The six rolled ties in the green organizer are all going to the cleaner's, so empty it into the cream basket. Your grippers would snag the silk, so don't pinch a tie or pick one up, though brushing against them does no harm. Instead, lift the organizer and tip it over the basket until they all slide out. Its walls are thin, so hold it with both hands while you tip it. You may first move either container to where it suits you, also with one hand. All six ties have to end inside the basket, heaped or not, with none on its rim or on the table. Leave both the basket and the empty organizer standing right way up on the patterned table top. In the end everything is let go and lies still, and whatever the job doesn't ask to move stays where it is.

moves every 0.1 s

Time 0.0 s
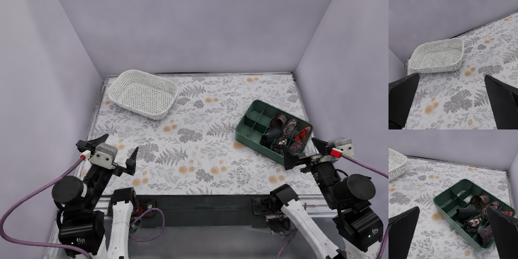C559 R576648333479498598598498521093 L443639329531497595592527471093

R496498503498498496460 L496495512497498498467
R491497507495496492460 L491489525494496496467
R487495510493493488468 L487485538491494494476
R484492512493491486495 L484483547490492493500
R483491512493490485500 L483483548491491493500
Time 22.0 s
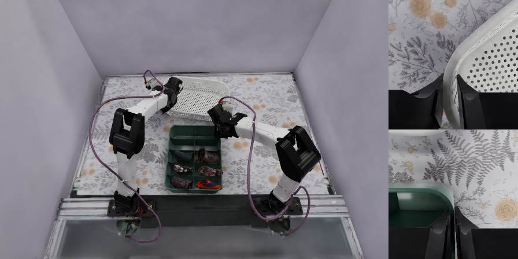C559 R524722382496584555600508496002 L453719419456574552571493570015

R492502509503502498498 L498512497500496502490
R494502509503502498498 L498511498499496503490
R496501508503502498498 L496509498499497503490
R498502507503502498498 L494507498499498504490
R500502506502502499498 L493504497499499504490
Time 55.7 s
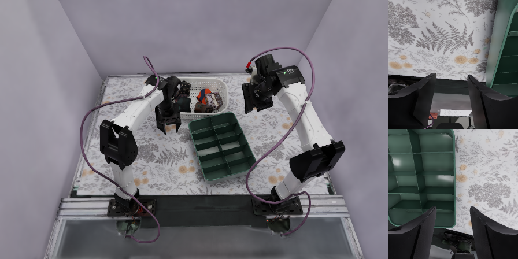C559 R553673381483589542597507524045 L468700373500600503599499516045

R526519455484508492500 L461478497507503501500
R524536461478507490500 L464480495507503501500
R520538468477506491500 L476484497506503500500
R517537472477504491500 L481487496505502500500
R514535476477503492500 L485488496505500499500
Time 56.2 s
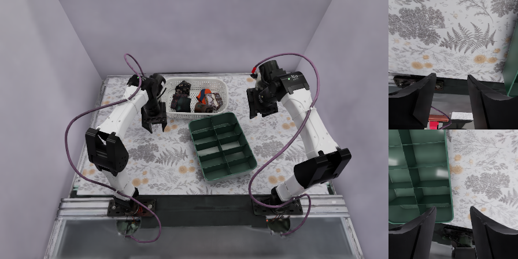C559 R557677377488592538598505519045 L455695371498600507599501513045

R513537477476503491500 L485489496504499499500
R512537476477503492500 L487488496505498499500
R512532475478503492500 L491488498505498499500
R513528473479502493500 L493490497505498499500
R512525474480502493500 L494490498504498498500
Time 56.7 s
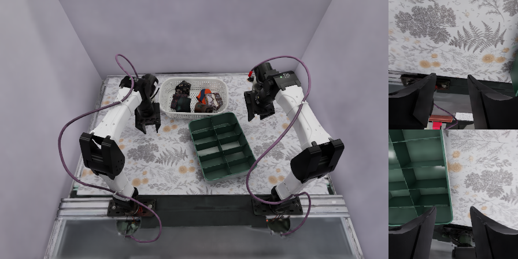C559 R557684379491595531598504517045 L449694370496600508599503513045

R513525474480502493500 L494491498504498498500
R512525473480502493500 L495490499505498498500
R513524472480502493500 L497491499504498498500
R513521471481502493500 L499491500504498498500
R513518471482502493500 L501492501504498498500
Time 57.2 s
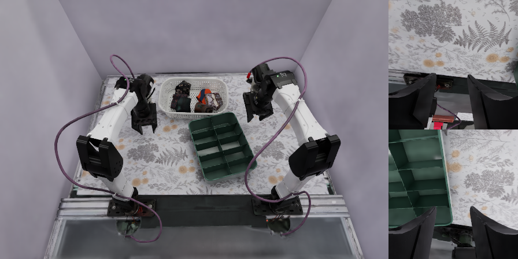C559 R557687379492596528598503517045 L446693369496600509599503514045

R513516471483502493500 L503493501504498498500
R512516470483502493500 L504493501504499498500
R512516470483502493500 L504493501504498498500
R512514471483501494500 L504493502504498498500
R510510473485501495500 L504493502504498498500
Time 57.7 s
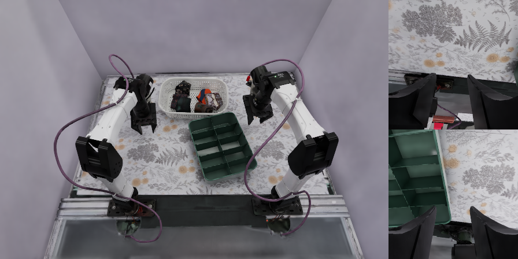C559 R558690378495597522599501516045 L445692369496599510599503514045

R508504476488500497500 L504495502503498498500
R506501480491500498500 L504497503502499498500
R504499484494500498500 L504499503
R503499488496500499500 L504500502
R501499493 L503499502
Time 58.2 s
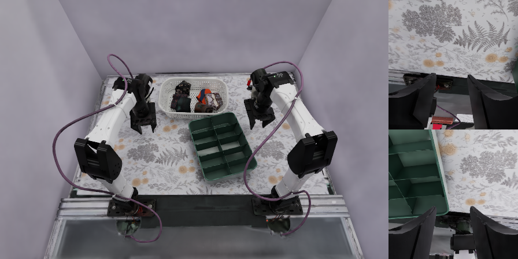C559 R560691373498599513599500515045 L446691368496599511599502515045

R500498496 L502499502
R499498499 L501499502
R499498501 L501500502
R499498501 L502500502
R499498501 L502500502
R499498501 L501500501
R499498502
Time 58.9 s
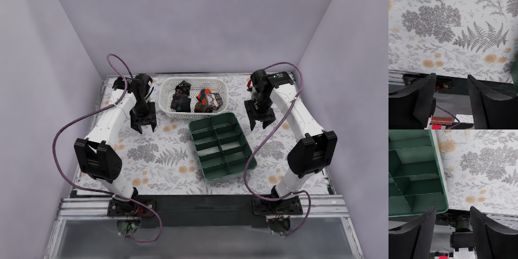C559 R560691372499599512599499515045 L446691369496599512599502515045

R499497502
R499498502
R499498502
R499499502
R499499502
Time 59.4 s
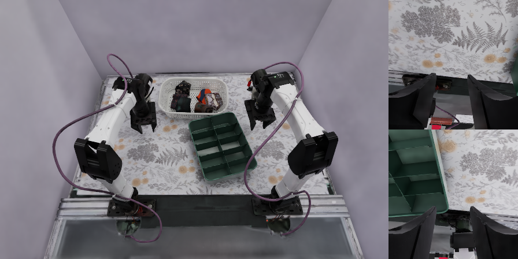C559 R560691372498599513599500515045 L446691369497599512599501515045

hold
hold
hold
hold
hold
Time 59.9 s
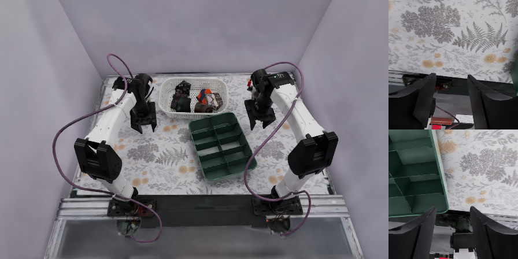C559 R560691372498599513599500515045 L446691369497599512599501515045

hold
hold
hold
hold
hold
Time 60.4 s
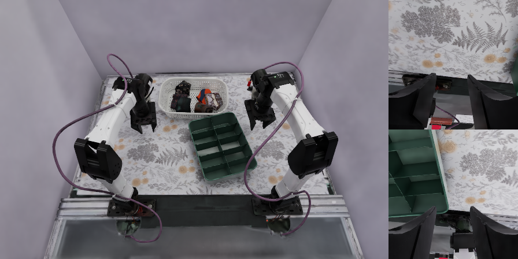C559 R560691372498599513599500515045 L446691369497599512599501515045

hold
hold
hold
hold
hold
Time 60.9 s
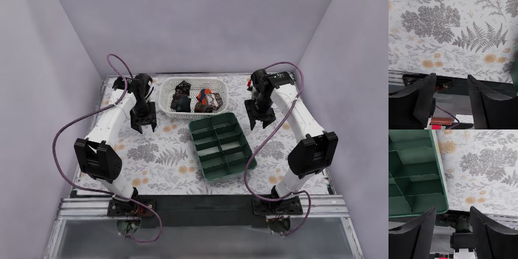C559 R560691372498599513599500515045 L446691369497599512599501515045

done
